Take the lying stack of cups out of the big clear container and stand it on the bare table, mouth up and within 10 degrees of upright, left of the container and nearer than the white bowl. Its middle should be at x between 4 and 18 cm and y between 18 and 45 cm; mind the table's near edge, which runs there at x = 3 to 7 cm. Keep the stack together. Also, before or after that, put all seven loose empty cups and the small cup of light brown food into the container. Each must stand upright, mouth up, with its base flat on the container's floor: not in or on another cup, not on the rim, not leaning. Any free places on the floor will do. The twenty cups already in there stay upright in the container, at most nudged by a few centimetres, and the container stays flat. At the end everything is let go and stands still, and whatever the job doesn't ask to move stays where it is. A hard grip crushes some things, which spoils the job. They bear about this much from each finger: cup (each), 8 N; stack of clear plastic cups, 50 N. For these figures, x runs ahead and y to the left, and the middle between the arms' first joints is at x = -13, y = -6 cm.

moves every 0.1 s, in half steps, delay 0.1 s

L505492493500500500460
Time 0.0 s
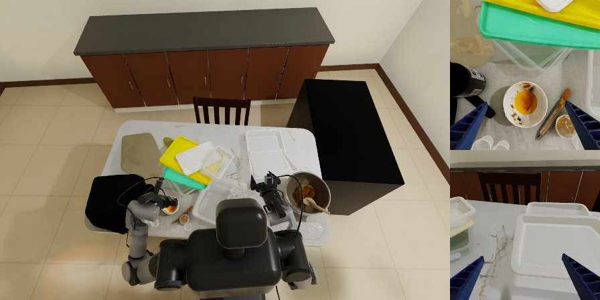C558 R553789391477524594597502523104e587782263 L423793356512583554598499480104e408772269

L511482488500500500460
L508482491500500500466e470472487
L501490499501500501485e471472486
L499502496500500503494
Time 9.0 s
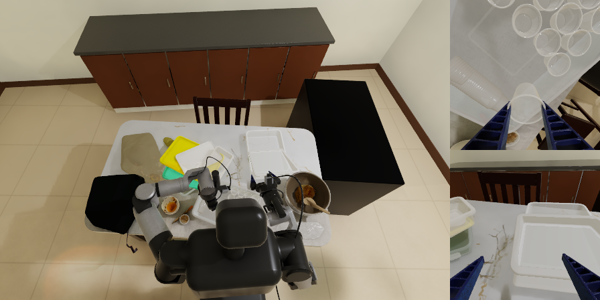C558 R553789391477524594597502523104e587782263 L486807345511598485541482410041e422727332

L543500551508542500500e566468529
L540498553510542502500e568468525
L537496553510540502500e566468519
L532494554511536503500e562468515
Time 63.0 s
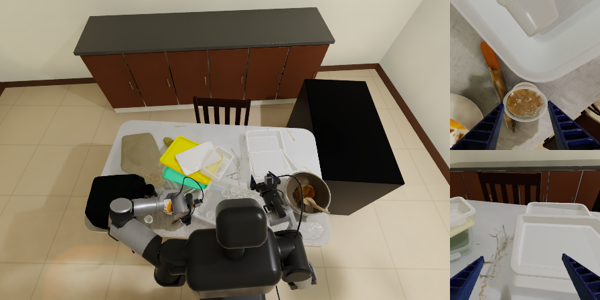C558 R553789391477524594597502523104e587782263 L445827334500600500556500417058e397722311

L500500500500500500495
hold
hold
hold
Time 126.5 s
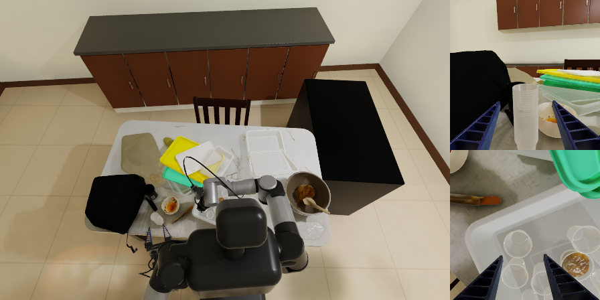C558 R476815351478597511568508573055e553738344 L412799319476475594597500524070e428758220

R597490518479554516500e626548484
R622492522479560513500e638546468
R646494522483566508500e646540450
R669494518489568502500e648528432
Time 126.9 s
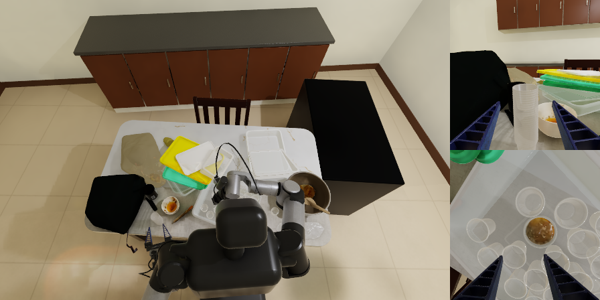C558 R498813355472596508590523536055e579746340 L412799319476475594597500524070e428758220

R681494507493566498500e643514417
R690492494498562491500e633496408
R689488481501556483500e617478406
R677484467503550479500e599464409
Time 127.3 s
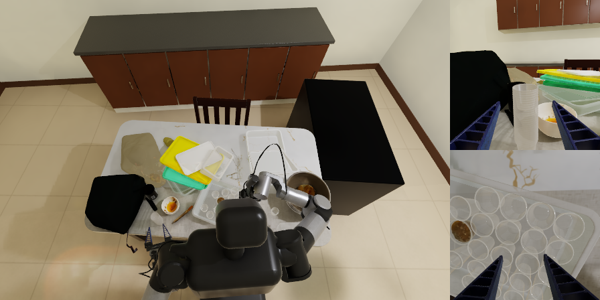C558 R537811356482597515597520489055e607748324 L412799319476475594597500524070e428758220

R658480461506542476500e581454417
R635476459506532476500e562450428
R608476462505524479500e546454443
R577480469504516483500e529464458
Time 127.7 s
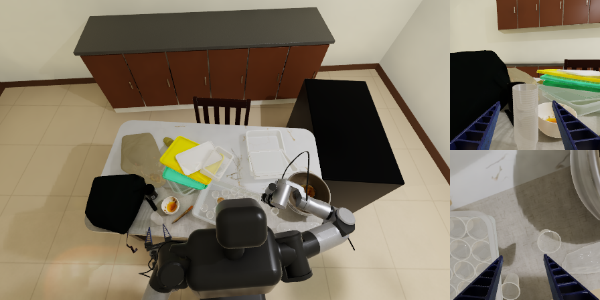C558 R569806349503598521592505462055e623739308 L412799319476475594597500524070e428758220

R544488480503508489500e517478477
R517496492e506490489
R504500499
hold
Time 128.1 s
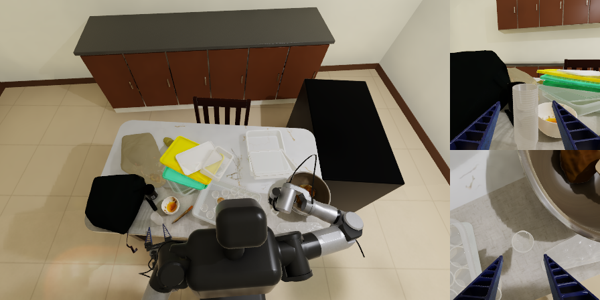C558 R577804346511597522590500457055e626735303 L412799319476475594597500524070e428758220

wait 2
R500524500
R499548499
R495560491
R497560494e496516496
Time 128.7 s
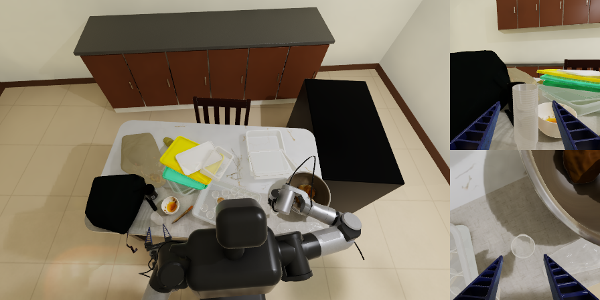C558 R577810346512597523590500457055e626738303 L412799319476475594597500524070e428758220

R497560494e496514496
R502558496
R499548496
R499538496
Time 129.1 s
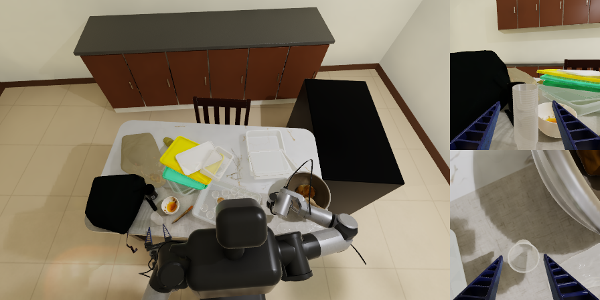C558 R577821346511597523590500457055e625742302 L412799319476475594597500524070e428758220

R497526497
R496518496
R497510497499500501495
R497506497499500501495
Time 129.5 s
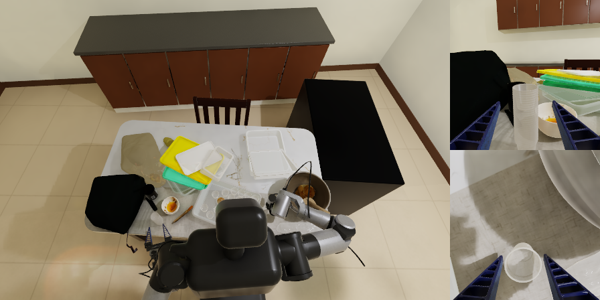C558 R577826346511597523590500457055e624744301 L412799319476475594597500524070e428758220

R499502499499500501495
R499502499499500501495
R499502499500500500495
R499502499500500500495
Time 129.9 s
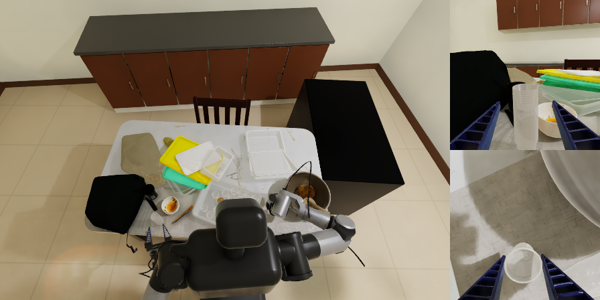C558 R577826346511597522590500457047e624744301 L412799319476475594597500524070e428758220

R497502497500500500495
R499500499500500500495
hold
hold
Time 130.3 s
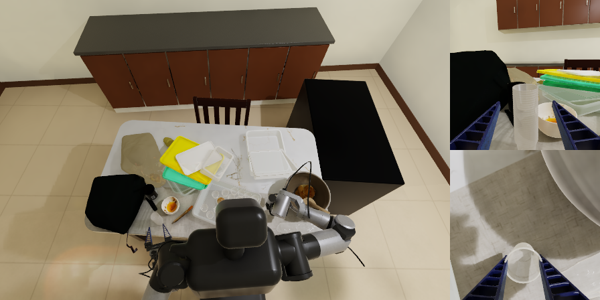C558 R576826346511597522590500457041e624744301 L412799319476475594597500524070e428758220

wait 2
R500488500
R500476500
R501456504
R501442504
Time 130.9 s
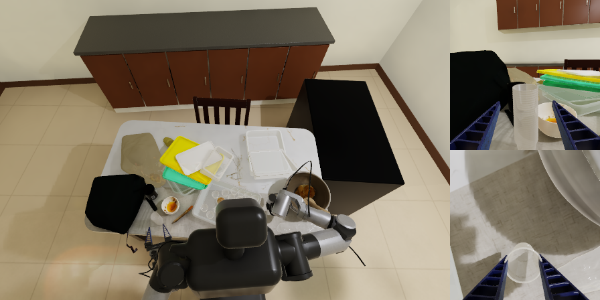C558 R576823345511597522590499456041e625743301 L412799319476475594597500524070e428758220

R497428508503496500500
R492420509503494500500
R472428514503482500500
R455438516503470500500e488472546
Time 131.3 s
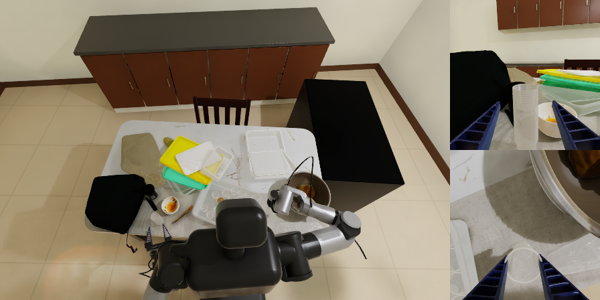C558 R575809345510597522592499460041e626736304 L412799319476475594597500524070e428758220

R467466511501480501500e491478532
R493488507501494499500
hold
hold
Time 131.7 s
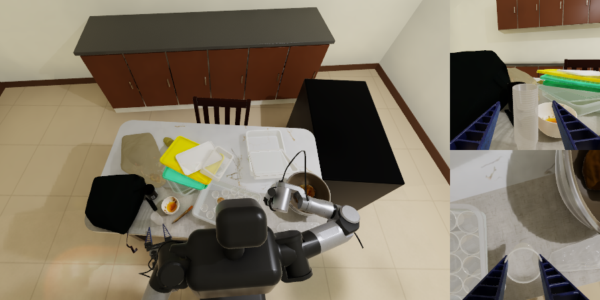C558 R570803347508597523596500470041e624733309 L412799319476475594597500524070e428758220

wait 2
R493502507500498503500e499502501
R474506516498492507500e491510514
R447510528497482511500e479522530
R421512541496474514500e462532547
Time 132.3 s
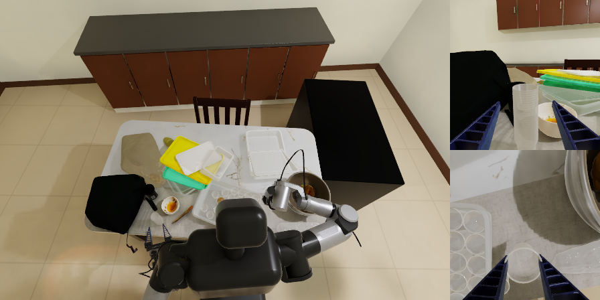C558 R566804349503597523597502475041e622735312 L412799319476475594597500524070e428758220

R398512548495466515500e446534562
R374510551493458517500e429532574
R357504550496450517500e415524582
R345500545499444514500e399512582
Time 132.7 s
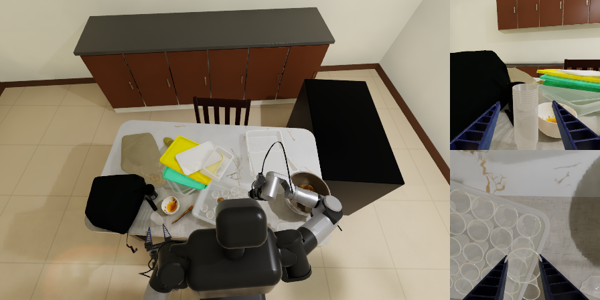C558 R543806358486598517599513503041e610741325 L412799319476475594597500524070e428758220

R338496538501438510500e384500583
R337494528505434506500e373486577
R346490520508436500500e369472564
R358490512512438495500e367462549
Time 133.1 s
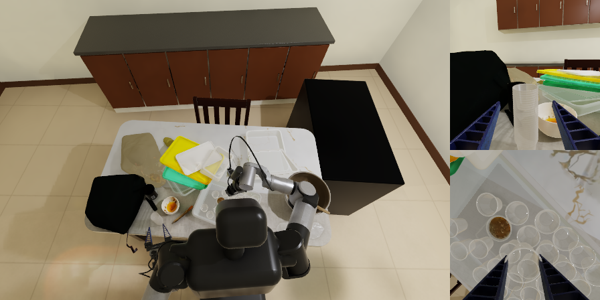C558 R509806364474596509586519548041e586741340 L412799319476475594597500524070e428758220

R372490507516440494500e372456534
R391492504516446491500e383456519
R410492505516454491500e398458508
R430492506516462491500e416464500
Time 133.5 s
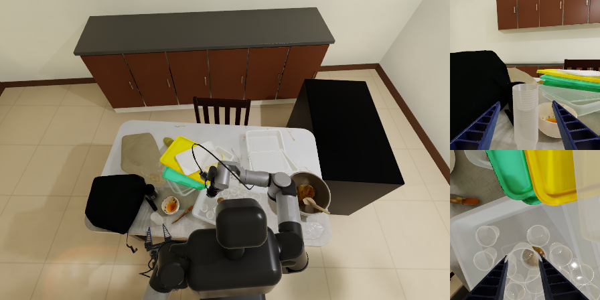C558 R483804365475596508558509581041e561733347 L412799319476475594597500524070e428758220

R453494507512474492500e438472497
R471496504507486496500e463482495
R491498505504496499500e487494498
hold
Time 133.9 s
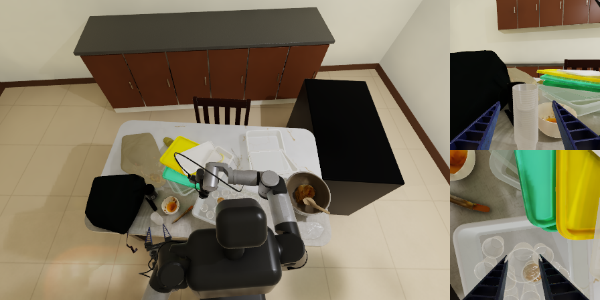C558 R475803365477597511544500590041e550728346 L412799319476475594597500524070e428758220

hold
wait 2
R499524499
R497550500
R500562497
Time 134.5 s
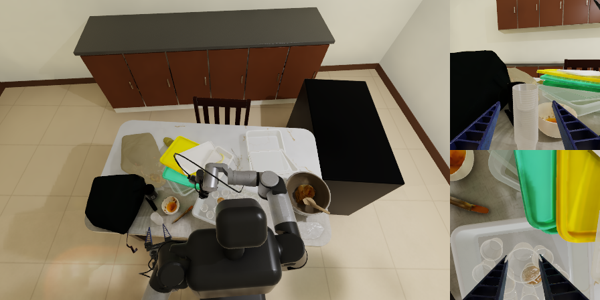C558 R474806365477597511544500590041e549729346 L412799319476475594597500524070e428758220

R503560500
R501560499
R501562499
R503550500
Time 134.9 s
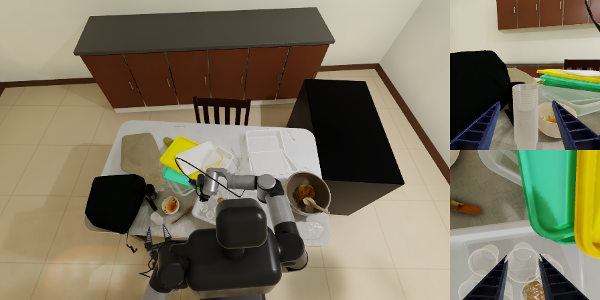C558 R474818365477597511543500590041e548735345 L412799319476475594597500524070e428758220

R503538500
R501524501
R500518500e492498500
R500508503500500500507e493492501
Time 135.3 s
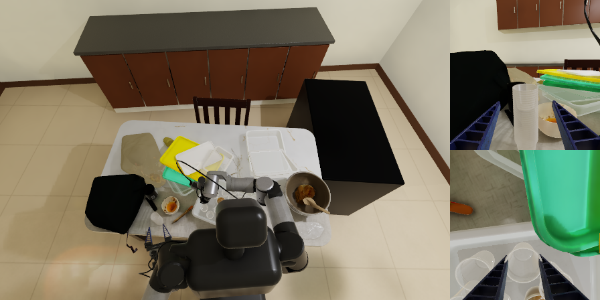C558 R474825365477597511544500590041e548739343 L412799319476475594597500524070e428758220

R500502503501500499507
R499500501500500500505
hold
hold
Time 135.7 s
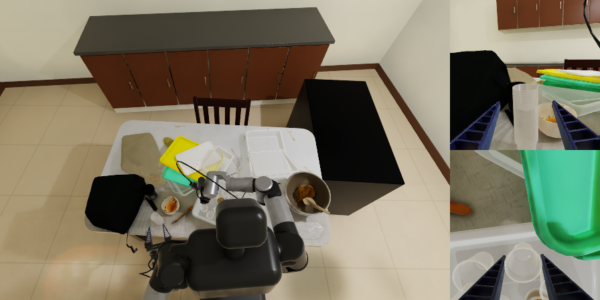C558 R474826365478597511543500590047e547738344 L412799319476475594597500524070e428758220

hold
R501486501
R501476501
R500456503
R500444500
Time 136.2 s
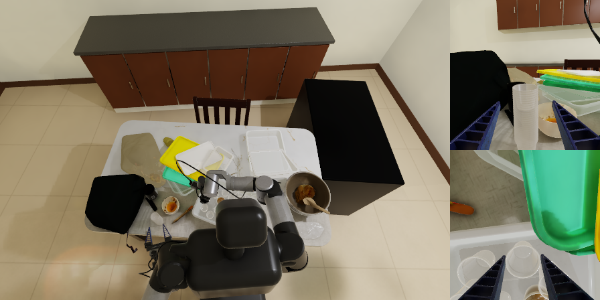C558 R474822365477597511543500590048e548736344 L412799319476475594597500524070e428758220

R520432471501500499508
R543430440501500499508
R529458455
R508486485
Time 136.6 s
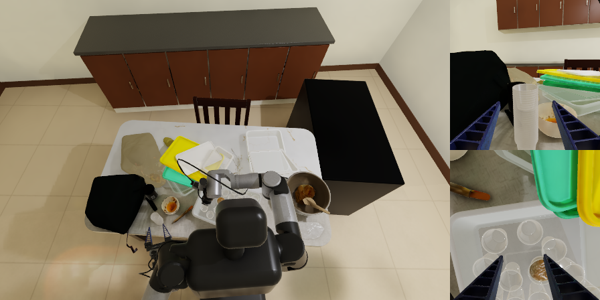C558 R479810358478597511544500590055e554730347 L412799319476475594597500524070e428758220

hold
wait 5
R507500496e508502500
R526504490496498498500e523506501
R551508482495498497500e544514501
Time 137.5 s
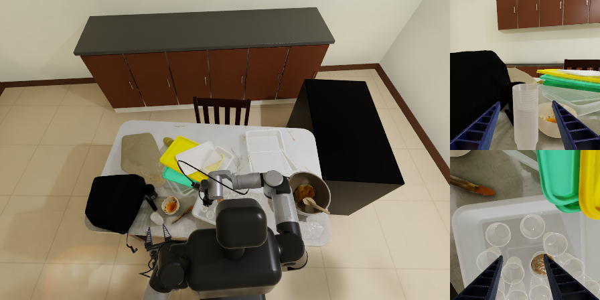C558 R481809357478597511543500590055e557729347 L412799319476475594597500524070e428758220

R574512472493498495500e564520499
R591512461492496494500e578524494
R609512454491496492500e591526488
R621510446492494491500e599524479
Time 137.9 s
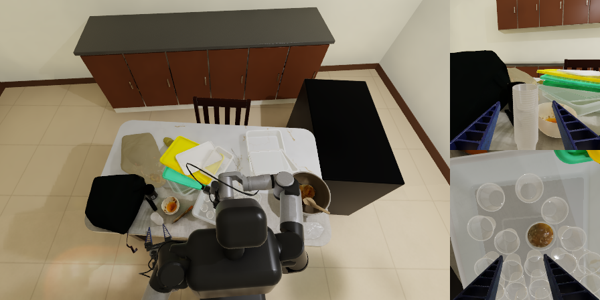C558 R497811351482598506542502591055e570733346 L412799319476475594597500524070e428758220

R625508439493494490500e601522472
R627504435495494488500e598518463
R623500433498494489500e594512458
R614496433498492489500e586506455
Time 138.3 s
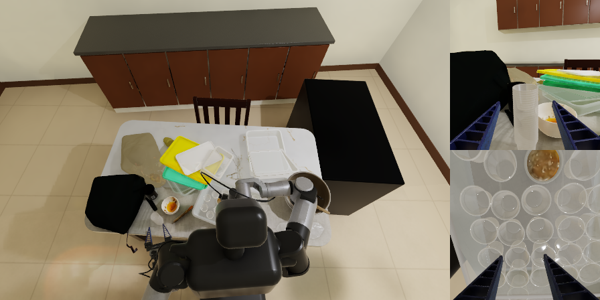C558 R524812340490600502539502592055e590736340 L412799319476475594597500524070e428758220

R601494436498492489500e573502456
R584494447499494490500e559498461
R562494458499496493500e544496468
R537496475e527498479
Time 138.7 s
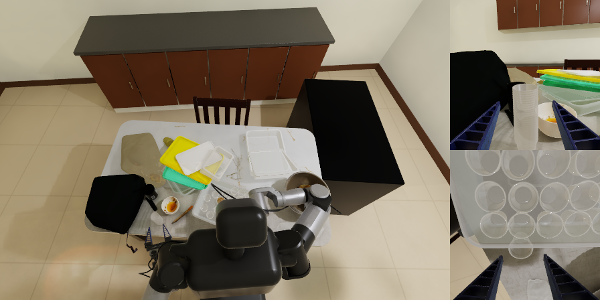C558 R544810328498600501534500594055e604736333 L412799319476475594597500524070e428758220

R515500489e510500491
R503502497
hold
hold
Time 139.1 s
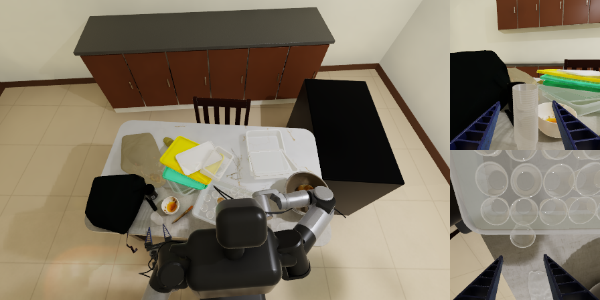C558 R547810326499600501534500594055e607737330 L412799319476475594597500524070e428758220

hold
R499524499
R500548500
R502558496
R500558494e495516497
R500548494e493510501
